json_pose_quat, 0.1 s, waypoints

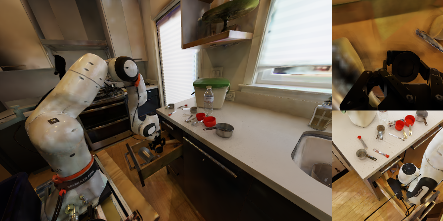R 457 55 -275, 3 0 -100, 91 -41 2, 64. Camera 48 -487 379, 65 64 -40, 67 -73 -9
{"arm": {"position": [0.457, 0.055, -0.275], "rotation": [0.007, 0.839, 0.544, 0.011], "gripper": 0.064}}

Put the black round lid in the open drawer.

{"arm": {"position": [0.466, 0.058, -0.291], "rotation": [0.017, 0.840, 0.543, 0.016], "gripper": 0.023}}
